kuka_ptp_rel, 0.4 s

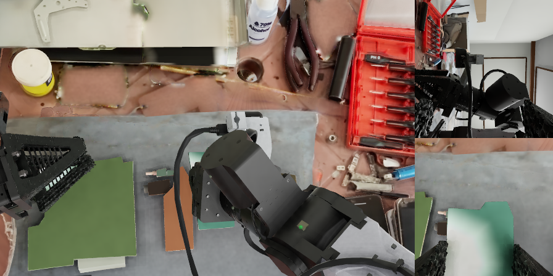R joints 46 101 66 -23 6 42, 315 -12 80, 45 30 -84, 10 -95 -29, 53. L joints -1 81 27 54 66 -88, 306 146 215, 37 -93 0, -3 -1 100, 71. Camera 129 60 872, 29 -8 -95, -2 -100 8

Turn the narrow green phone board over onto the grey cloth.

R: PTP_REL {A1 3.33, A2 5.64, A3 -0.70, A4 -0.15, A5 7.13, A6 1.09}
R: GRIP(11.4)
L: PTP_REL {A1 0.00, A2 0.00, A3 -0.01, A4 -0.53, A5 0.17, A6 -0.11}
L: GRIP(71.9)
